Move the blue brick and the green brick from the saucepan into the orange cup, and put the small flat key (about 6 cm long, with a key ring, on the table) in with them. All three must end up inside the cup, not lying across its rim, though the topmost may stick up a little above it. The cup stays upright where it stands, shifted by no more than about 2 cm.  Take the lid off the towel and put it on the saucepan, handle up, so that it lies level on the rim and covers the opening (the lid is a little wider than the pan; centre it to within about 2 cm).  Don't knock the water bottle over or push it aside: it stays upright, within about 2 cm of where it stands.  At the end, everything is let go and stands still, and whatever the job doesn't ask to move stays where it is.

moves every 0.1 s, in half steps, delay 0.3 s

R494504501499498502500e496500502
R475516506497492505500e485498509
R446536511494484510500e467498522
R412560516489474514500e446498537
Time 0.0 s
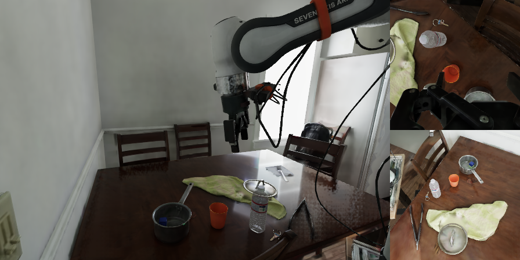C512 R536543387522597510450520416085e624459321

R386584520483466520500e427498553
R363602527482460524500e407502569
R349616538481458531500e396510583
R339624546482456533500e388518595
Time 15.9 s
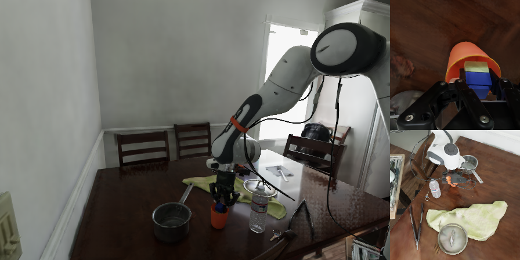C512 R529623422489599487574499433032e587475365

R485512509
R491510506
R497508505
R501502503
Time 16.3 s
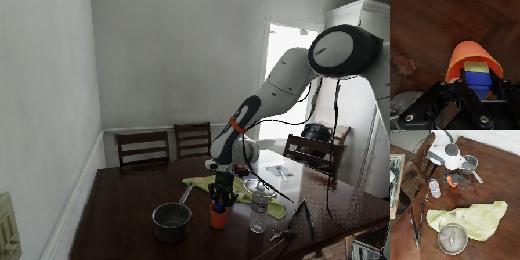C512 R528624422489599487574500432032e586476366

hold
R500496500
R501496498
R501496498
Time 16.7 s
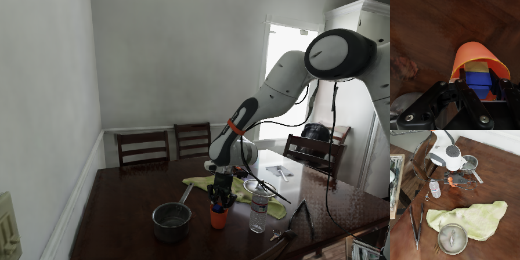C512 R527626423488598487574500432032e585478368

R502496497
R502496497
R502496497
R502496497
R502496497
R504494498
R507492497
R507492497
R507492497
R508494495
R508496495
R508496495
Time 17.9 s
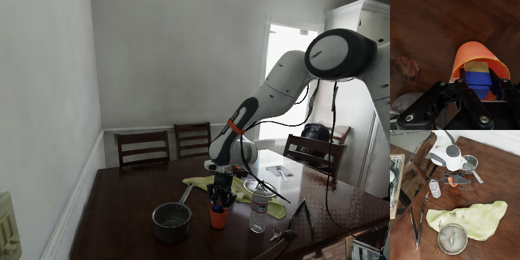C512 R526625424488598487574500432032e585478368

R508498495
R507498497
R504498498
R503500499
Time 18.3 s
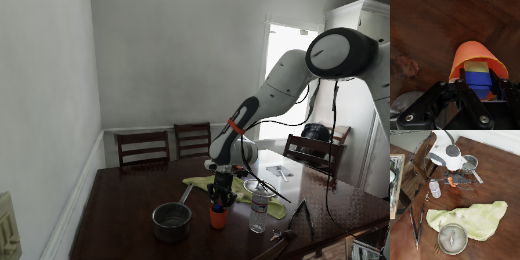C512 R527625423488598487574500432032e586477367

hold
R499500502498500499514
R499500502498500499505
R499500502498500499505
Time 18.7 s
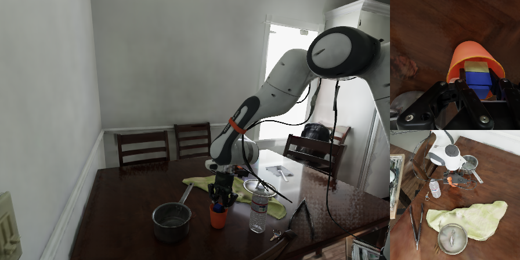C512 R527624423488598487573500432032e586477367

hold
hold
R498500503
R498500503
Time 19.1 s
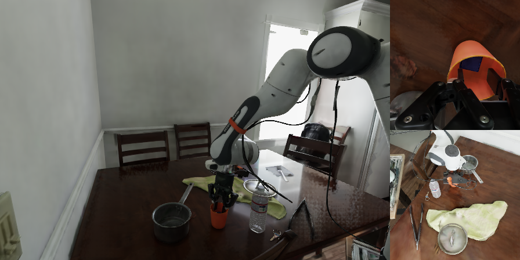C512 R528624423488598487574500432037e586477367

R498502503
hold
hold
hold
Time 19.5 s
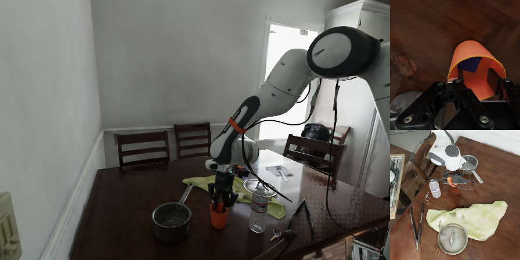C512 R528624423488598486573499432037e586477367

hold
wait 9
R499476502
R499454502
R500412500
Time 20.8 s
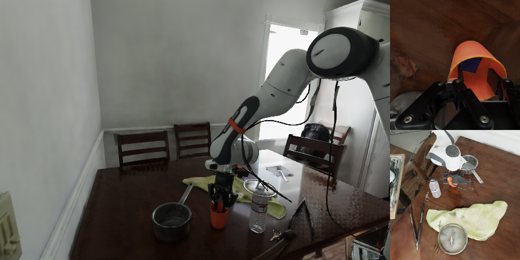C512 R528625423488598486573499432037e586477367

R500376496
R503360492
R504358486
R506398483
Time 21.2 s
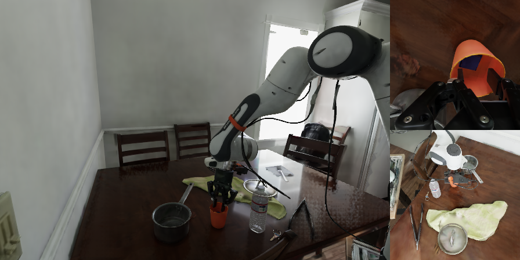C512 R527620424489598486575499433037e588475366

R507440481
R509476482
R510496480
R509500482
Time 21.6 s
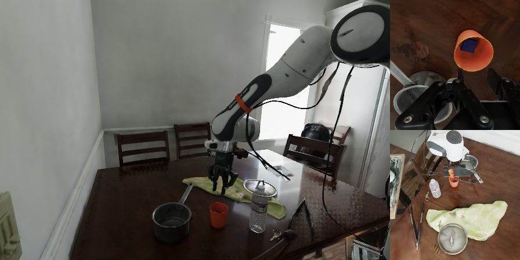C512 R526602425488598486575500434037e594469359

R505496489
R502490497
R501490503
R500492504
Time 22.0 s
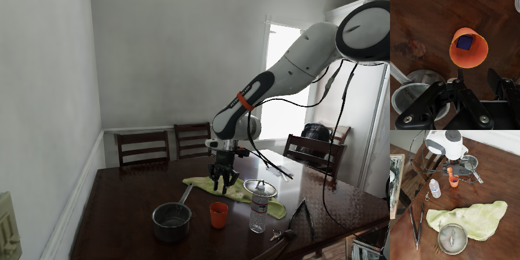C512 R527602423489598485574498433037e595468357

R500498504
hold
R499504502
R498504503
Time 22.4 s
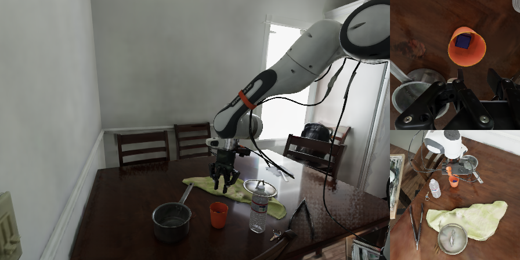C512 R528600423488598486573499432037e596467356

R498504503
R496504502
R496504502
R497504501
R497504501
R497504501
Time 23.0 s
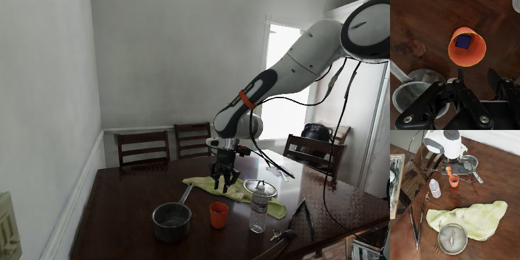C512 R528600423488598486573499432037e596467356

R507506526503500499500e496506514
R534512592506502499500e494520543
R586522683509504496500e496540585
R653534775511506493500e506566634
R630532730508502495500e504560618
R682548753505502492500e523580640
R617540663501498494500e516564602
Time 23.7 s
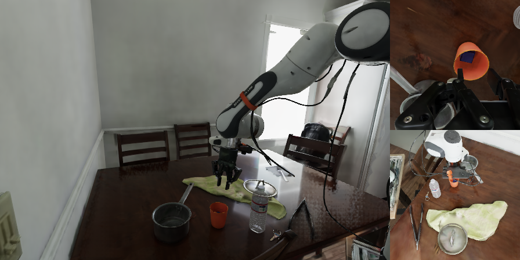C512 R534601436490599492572502431037e596469360

R670544689501500491500e538578616
R716548694502500489500e559590620
R674536651500498493500e551574596
R685540635497500493500e561576590
